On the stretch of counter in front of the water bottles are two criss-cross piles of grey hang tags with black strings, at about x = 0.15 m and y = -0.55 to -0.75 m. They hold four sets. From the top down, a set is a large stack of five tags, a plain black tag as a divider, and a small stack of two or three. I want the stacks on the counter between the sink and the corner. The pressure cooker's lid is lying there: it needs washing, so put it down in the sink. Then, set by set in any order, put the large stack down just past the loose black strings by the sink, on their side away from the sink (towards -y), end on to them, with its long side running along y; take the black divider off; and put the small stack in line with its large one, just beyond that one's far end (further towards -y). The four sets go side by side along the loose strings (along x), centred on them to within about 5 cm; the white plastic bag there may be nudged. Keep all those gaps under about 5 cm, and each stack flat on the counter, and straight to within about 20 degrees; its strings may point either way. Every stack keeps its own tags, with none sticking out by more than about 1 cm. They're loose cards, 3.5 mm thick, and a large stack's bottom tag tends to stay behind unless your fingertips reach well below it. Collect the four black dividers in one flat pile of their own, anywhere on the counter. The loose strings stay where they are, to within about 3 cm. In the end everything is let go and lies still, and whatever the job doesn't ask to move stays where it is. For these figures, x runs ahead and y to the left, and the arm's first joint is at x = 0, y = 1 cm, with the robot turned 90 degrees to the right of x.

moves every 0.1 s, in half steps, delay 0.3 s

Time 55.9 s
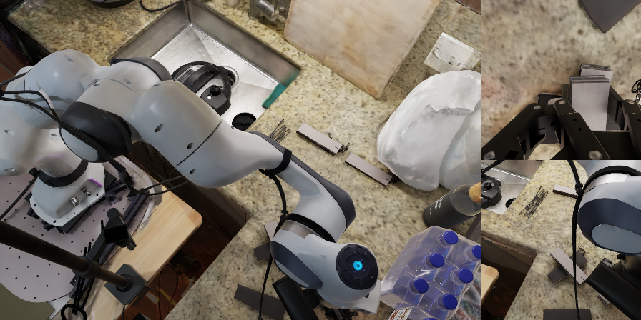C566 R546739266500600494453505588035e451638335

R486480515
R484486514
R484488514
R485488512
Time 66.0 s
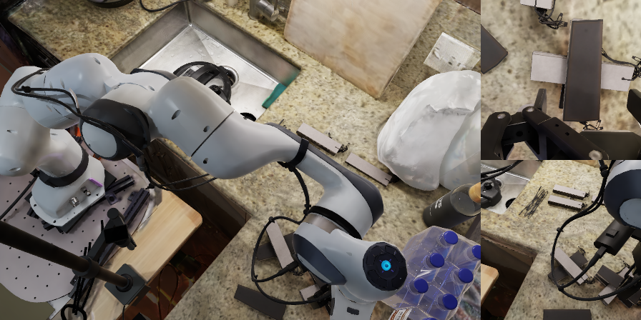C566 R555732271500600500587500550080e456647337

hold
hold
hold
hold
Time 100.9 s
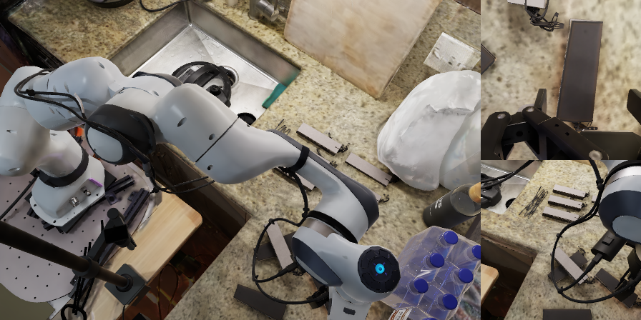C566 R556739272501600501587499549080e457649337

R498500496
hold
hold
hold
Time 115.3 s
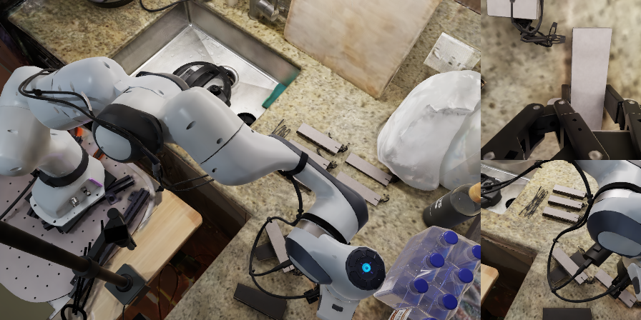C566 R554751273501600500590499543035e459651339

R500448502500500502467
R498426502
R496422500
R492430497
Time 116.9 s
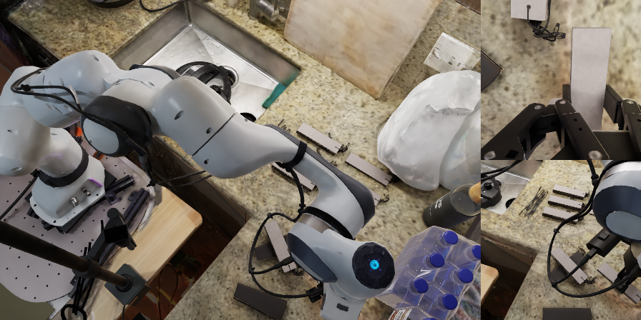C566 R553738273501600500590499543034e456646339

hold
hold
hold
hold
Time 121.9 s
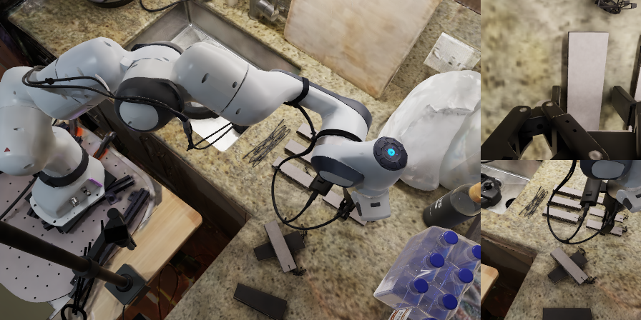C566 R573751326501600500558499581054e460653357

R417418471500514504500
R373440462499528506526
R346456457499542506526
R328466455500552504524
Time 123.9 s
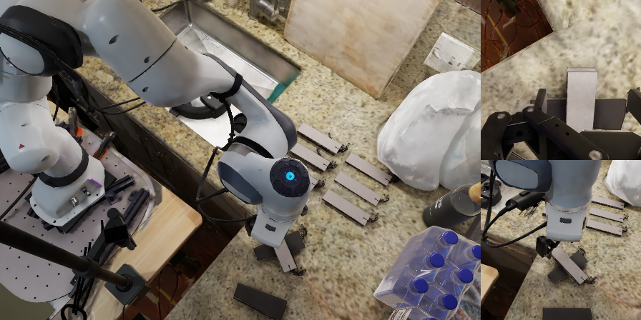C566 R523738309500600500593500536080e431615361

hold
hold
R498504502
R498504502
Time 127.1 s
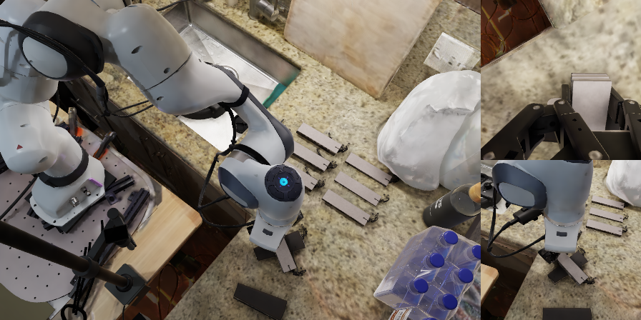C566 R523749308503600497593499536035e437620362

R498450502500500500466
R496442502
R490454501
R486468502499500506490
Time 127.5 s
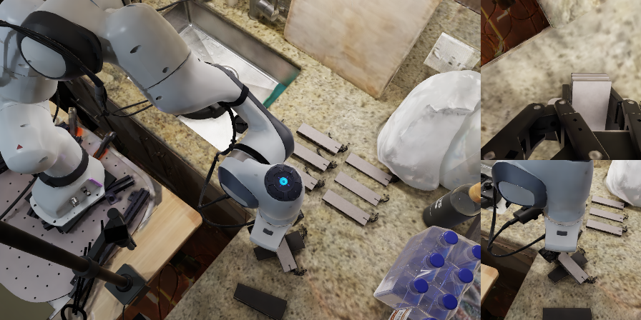C566 R524748308503600497593498536035e437619362

R484482502499502508490
R482490502499502508490
R482492502499502508490
R484490500497502508490
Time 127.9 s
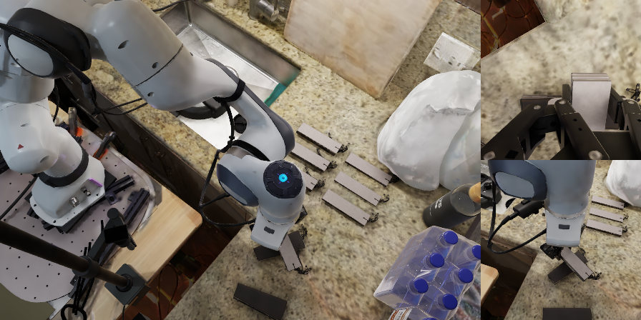C566 R525742308506600498593495536035e434617361

R488490501497502506490
R494492501
R496496502
hold
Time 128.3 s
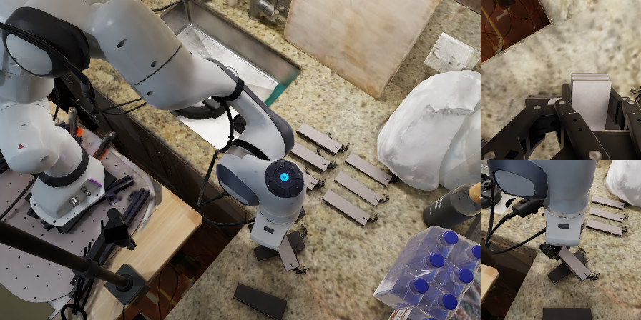C566 R524742308504600498593497536035e433617361

hold
hold
hold
hold
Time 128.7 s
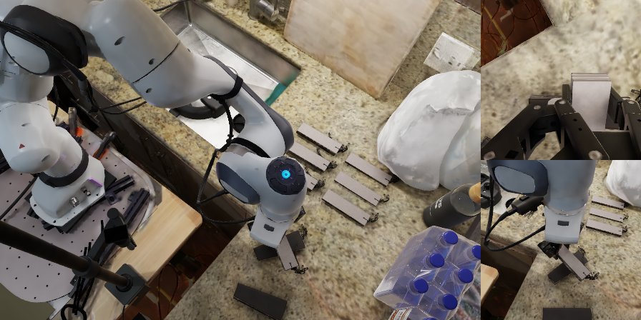C566 R523741308502600497593499536035e432616362

R500500516502490500490
R498500532502482500490
R496498568502462502490
R493500598502446502490
R492498628504428502490
R490498646504418500490
R491506634504428498490
R491516618504442498490
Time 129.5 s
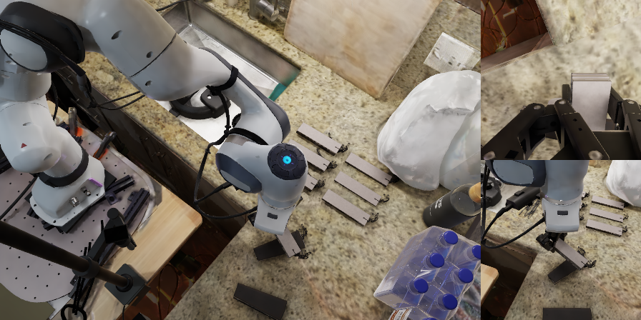C566 R522741315501600497588501548035e431615363

R496536576502464496490
R500554540500480496490
R503556510500490496490
R508554497501494494490
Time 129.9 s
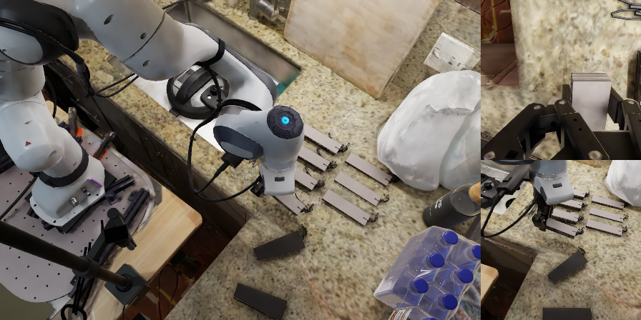C566 R520742339498600500564501577035e426612366

R515540492501496494490
R519530492501498494490
R519520494
R521516496503500494490
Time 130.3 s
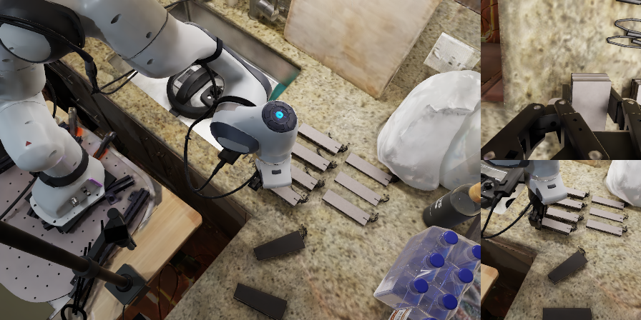C566 R518747343498600499559502580035e426613367

R521516496503500494490
R519516494
R517514494
R513512495
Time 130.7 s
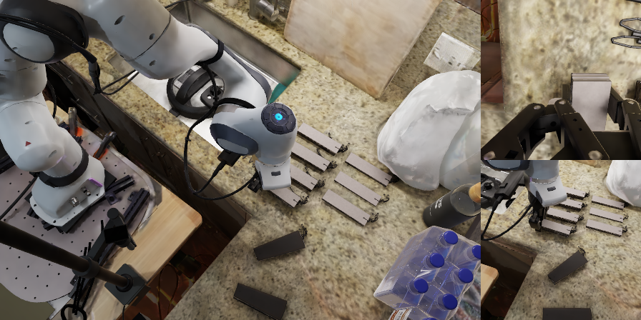C566 R518749342498600499559502581035e427613367

R510506497
R508502501
R506500501
hold
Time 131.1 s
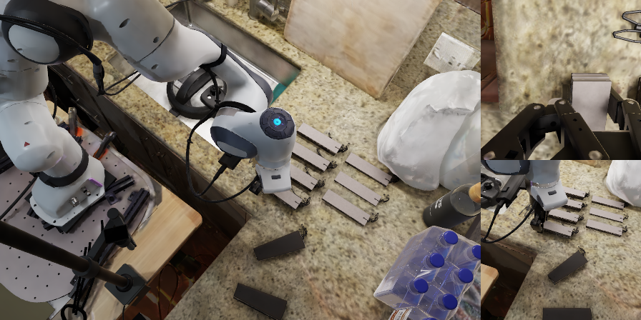C566 R519750342500600500559500581035e429614367

hold
hold
hold
hold
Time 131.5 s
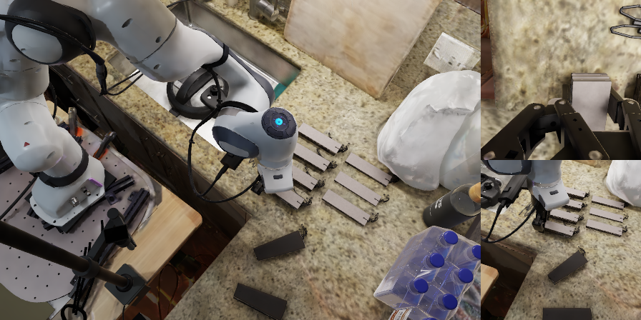C566 R521751342501600500559500581035e429615368

R496500500500500500520
R498500500500500500520
R496500500500500500520
R498498500500500500514
R498482500500500500506
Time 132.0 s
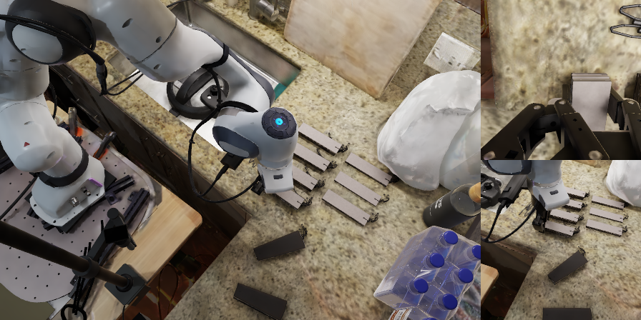C566 R521751342501600500559500581038e429615368

R498466500
R499438492
R498414482
R500418450500482502500
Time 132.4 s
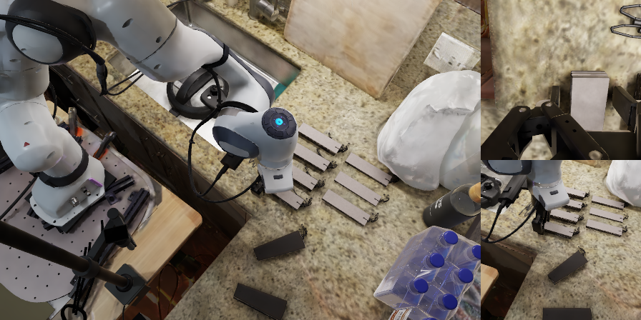C566 R521750342501600500559500581055e429615368

R500434424500466504500
R504460388500440504525
R509480362497422506525
R514492353497412506523
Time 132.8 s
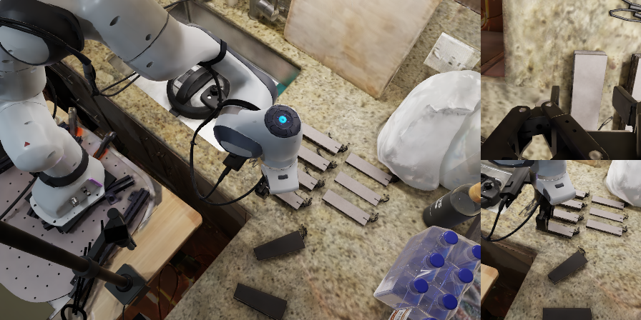C566 R523743339503600500557499582055e427613366

R520502357497410506515
R523506380497418506507
R525508400497428506500
R522508430498446504500
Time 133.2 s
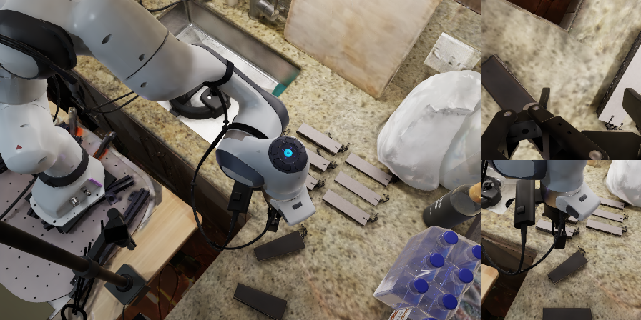C566 R524738317503600501521499598076e429613358

R519504452500460504500
R515502477500476504500
R511498493502486504500
R508496503502492504500
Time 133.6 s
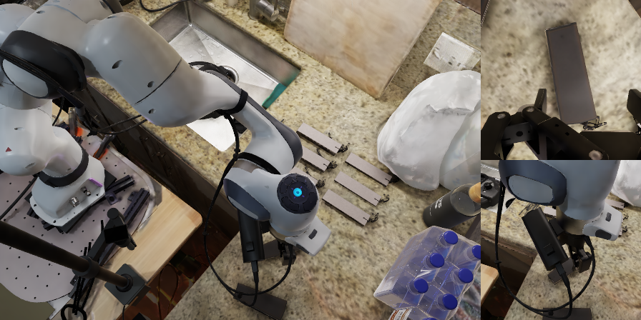C566 R526739301502600500488500599080e434617353

R504496504
R502496504
R500496502
hold
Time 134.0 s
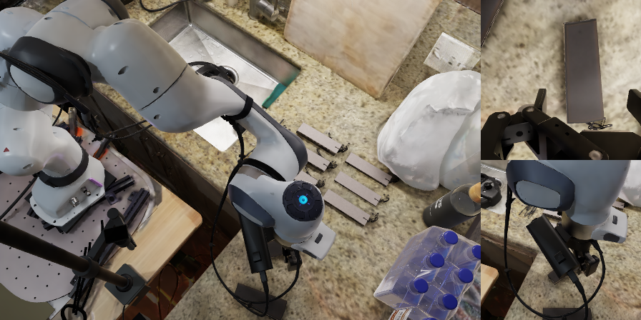C566 R528740298502600500478500598080e437619351

hold
hold
hold
hold
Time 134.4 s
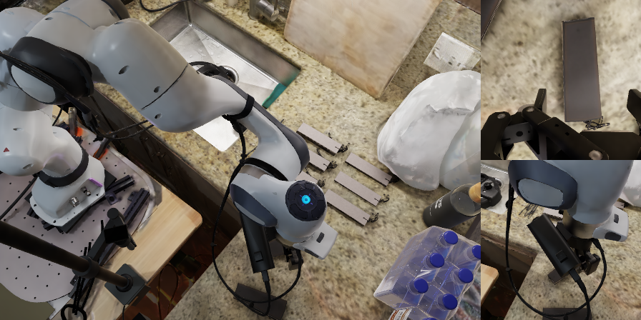C566 R528740299501600501478499597080e437619351

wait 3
R500510498498498498500
R500522498498494498500
R500540498498488496500
R502552498497486494500
R502552498497488494500
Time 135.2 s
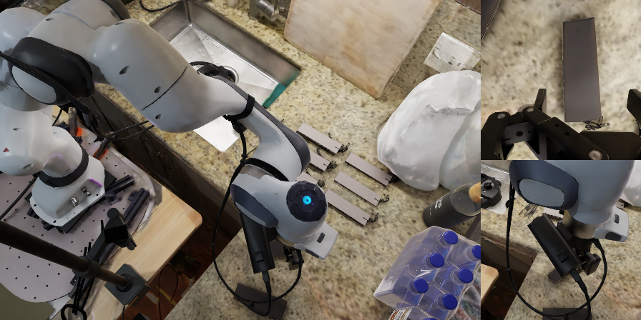C566 R528740299500600501477499597080e437619351

R502546500499490494500
R502528500499494494500
R502514500501498492500
R504504500501500492500
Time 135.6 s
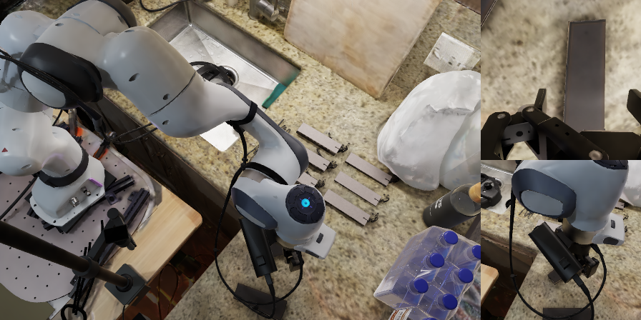C566 R528746299500600500470500595080e439621351

R504500502501502492500
R504500502501502492500
R504500504501502492500
R500500504501502494460
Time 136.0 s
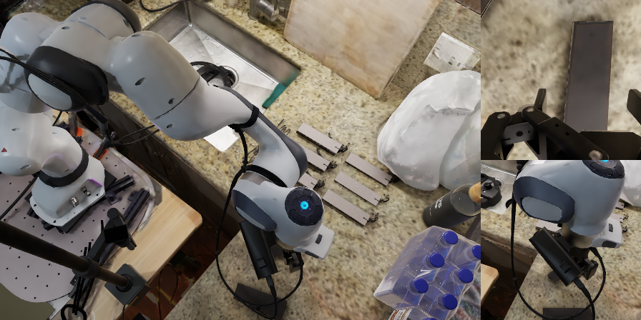C566 R528749298499600500468500595080e441623350

R496500504500502496460
R495498506500500498460
R495494506500500500460
R497492506500500500460
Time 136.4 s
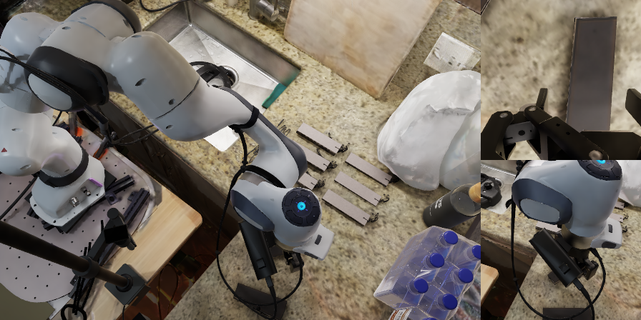C566 R529749298502600500468501595073e441622350

R498492504500500500460
R498496504500500500460
R498498502500500500460
R498482500500500502460
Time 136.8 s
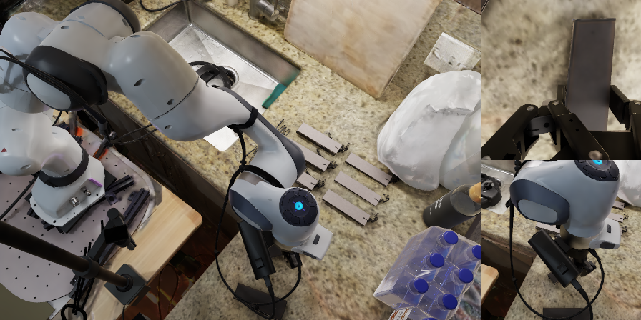C566 R529749298503600500469501595044e440622350

R500464498
R498454498
R494448497
R491460495
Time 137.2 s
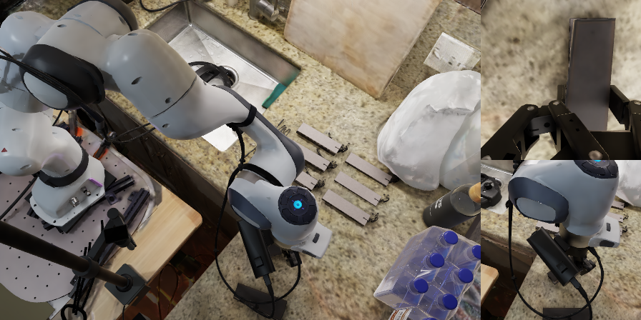C566 R529748299504600500468501595044e439621351

R489476495497500506490
R489490493497500508490
R487498492497502508490
R487500492497502508490
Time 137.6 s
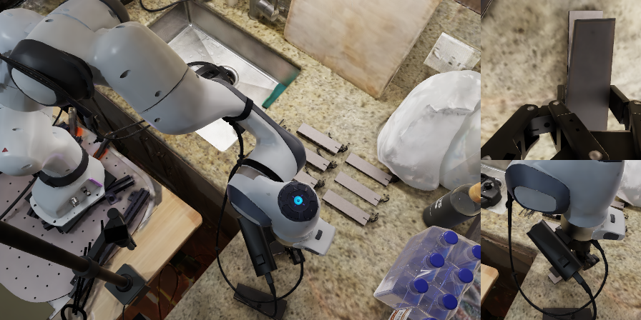C566 R530741299506600501468501595044e437619351

R489500493497502508490
R493500493497502506490
R496498496
hold
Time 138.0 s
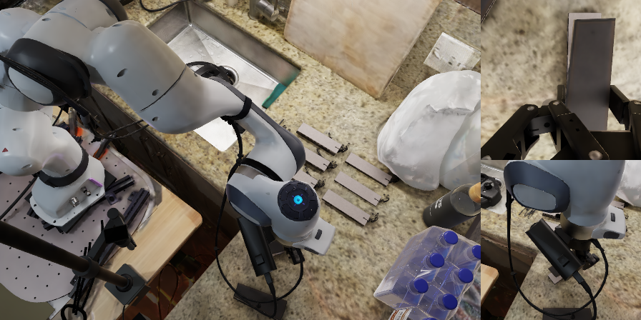C566 R529741299505600501468501595044e436618351

hold
R504498498
R506500499
R504500498
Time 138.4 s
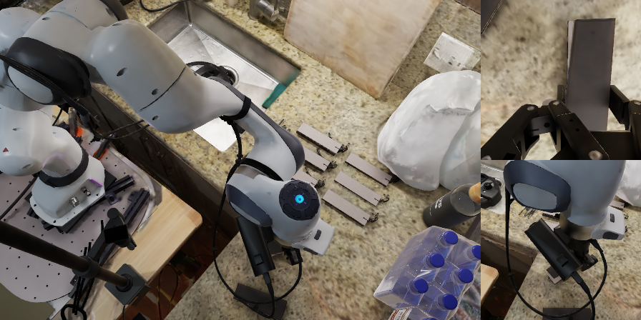C566 R528741299503600500469501595044e436618351

R504500498
hold
hold
hold
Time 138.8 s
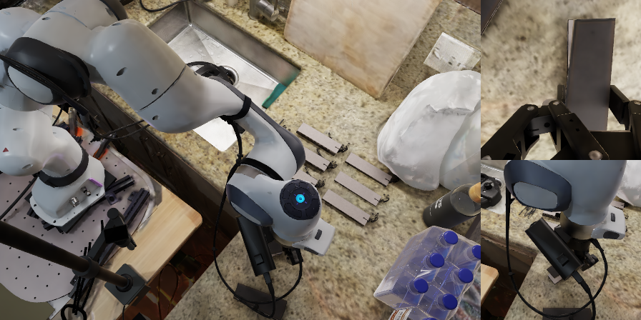C566 R528741299503600500469501595044e436618351

hold
R494502481500510502490
R490500467500522502490
R478498431502544502490
R468494404502562500490
R461494379502580500490
R457492366504590498490
R462502375504580498490
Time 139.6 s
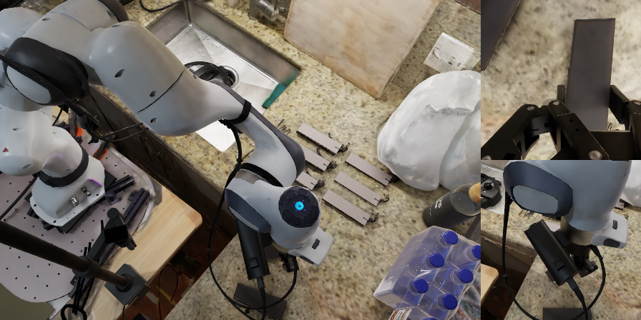C566 R526740293501600499482501598044e436618350

R470510388504568498490
R485538422504542498490
R497560451502524498490
R508566479502510498490
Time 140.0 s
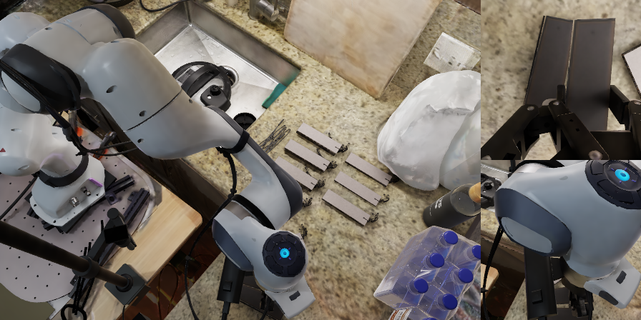C566 R517737273500600499524501597044e437620345

R515562494
R520542498
R523524496501502494490
R521512494501502492490
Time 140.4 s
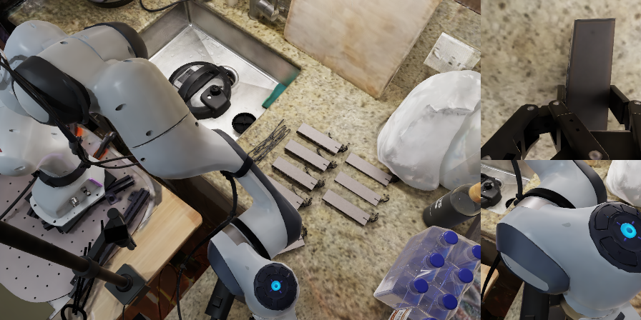C566 R513743265498600500536501593044e441624342

R519508494501502492490
R515508496501502492490
R514508498501502492490
R512508497501502492490
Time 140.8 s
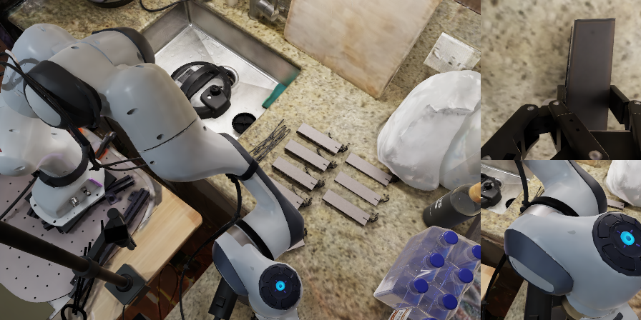C566 R514746265497600499536502593044e443626342

R508506497
R502504498
hold
hold
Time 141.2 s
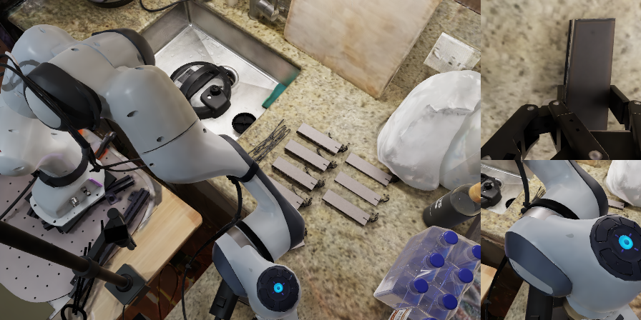C566 R516747265500600500538500592044e443626341

hold
R498500502500498500520
R498500502500498500520
R498500502500500500520
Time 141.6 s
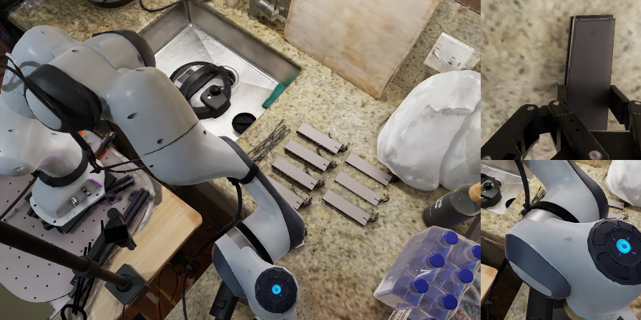C566 R516747264501600500538500593044e444627341

R498500502500500500514
R498482502500500500506
R498464502
R500438514
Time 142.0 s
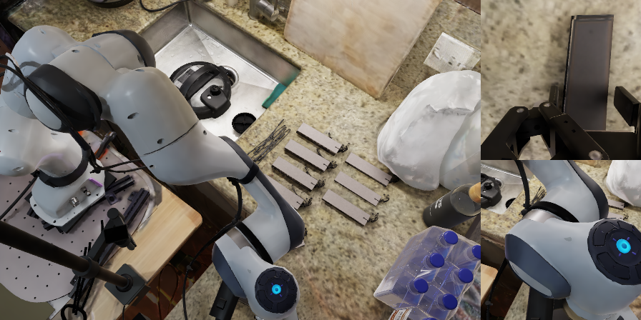C566 R516747264501600500537500593061e443627341

R503414525
R511428564500478504516
R513450600501456506516
R518482631499432508513
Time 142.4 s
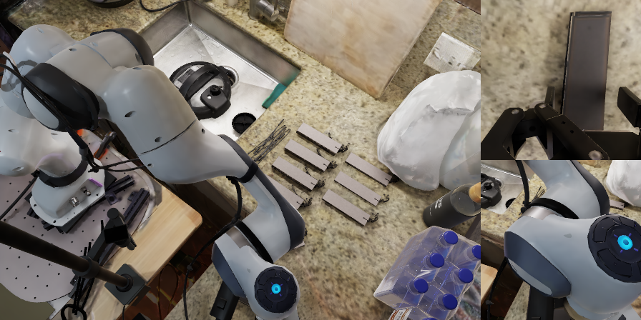C566 R517745264503600500537499593064e442625342

R518504647499416508506
R513510636499416506500
R511510616498422504500
R501502581498440502500
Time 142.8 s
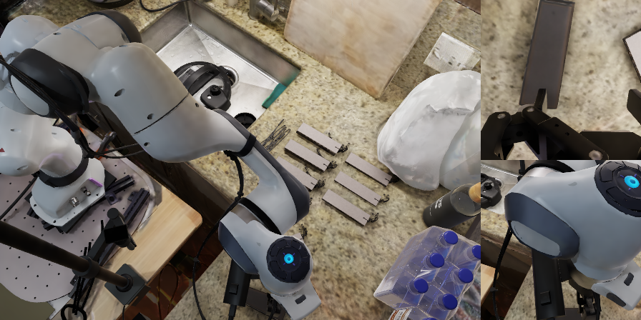C566 R522738274503600500520499598080e439622345

R494496554498454502500
R487490525498472502500
R485486508496486502500
R484486500496492502500
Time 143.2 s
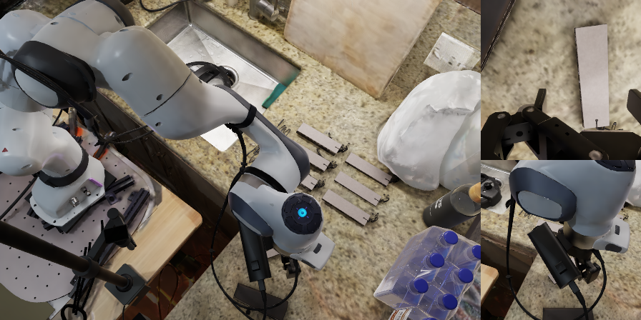C566 R528742295502600502480499598080e438620350

R484488500496496502500
R484488500
R484488500
R488490503
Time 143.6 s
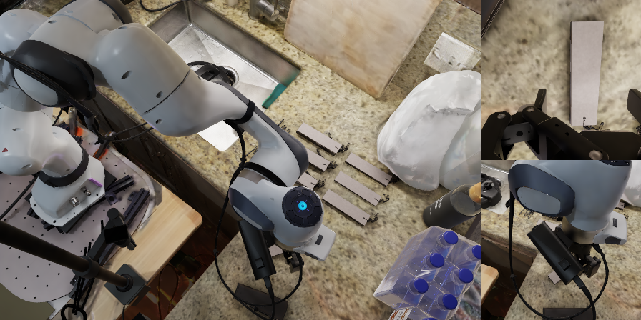C566 R528742298502600502470499595080e438620351

R492492503
R496496504
hold
hold
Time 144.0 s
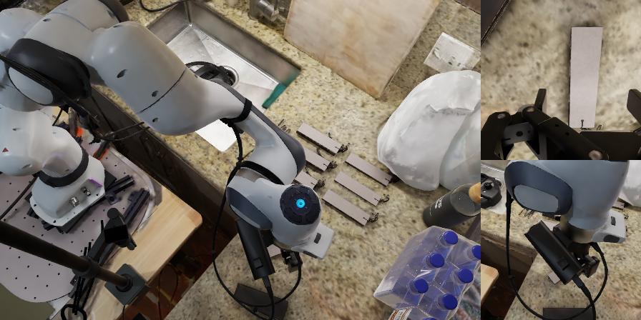C566 R526741298501600501468500595080e436618351

hold
R500502496
R500502496
R500502496
